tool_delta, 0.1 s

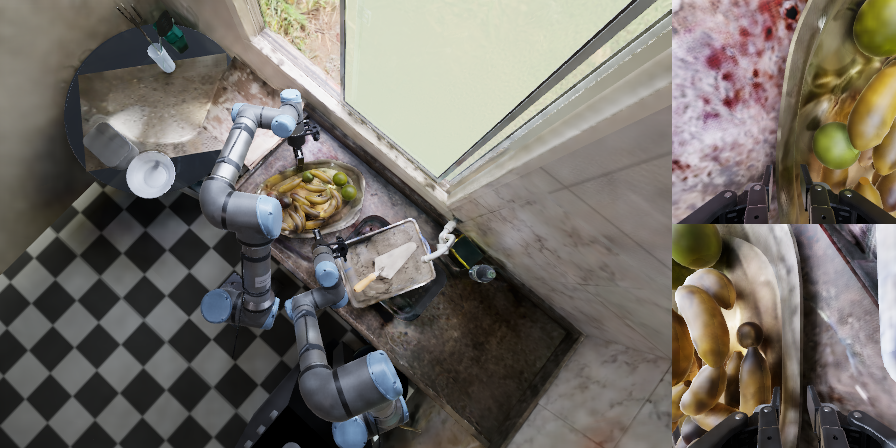R -75 1353 131, -15 84 52, 22 54 -81, 30. L -157 1356 434, 2 83 -56, 27 -55 -79, 30. Camera 1382, 0 99 13, 100 0 0

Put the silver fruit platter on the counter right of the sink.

R500499505500500500493 L502503504501500501494
